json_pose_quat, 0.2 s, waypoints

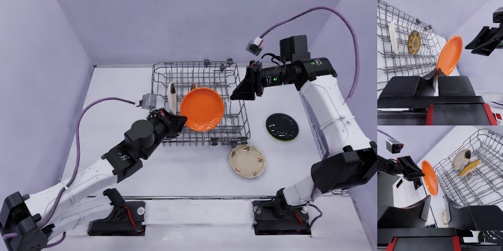R 316 -111 325, 19 89 -42, 81 -38 -44, 39. L 261 61 259, 85 -51 -14, -30 -68 67, 5. Camera -117 47 858, 50 -1 -86, -1 -100 1
{"right": {"position": [0.316, -0.111, 0.325], "rotation": [0.433, -0.768, -0.348, -0.319], "gripper": 0.039}, "left": {"position": [0.261, 0.061, 0.259], "rotation": [0.395, 0.751, 0.078, 0.524], "gripper": 0.005}}

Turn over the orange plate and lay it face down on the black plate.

{"right": {"position": [0.319, -0.106, 0.317], "rotation": [0.449, -0.770, -0.339, -0.301], "gripper": 0.040}, "left": {"gripper": 0.000}}
